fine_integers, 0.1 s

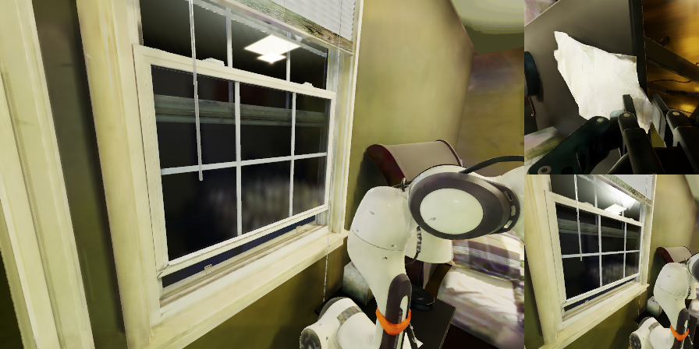R 408 -90 6, -16 -79 -59, 11 58 -80, 17. Camera 228 538 711, 74 -64 -20, -65 -76 1
40766,-8991,647,-2644,-27103,13646,1743

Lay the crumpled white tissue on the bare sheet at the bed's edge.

40762,-9024,842,-2689,-27105,13734,1
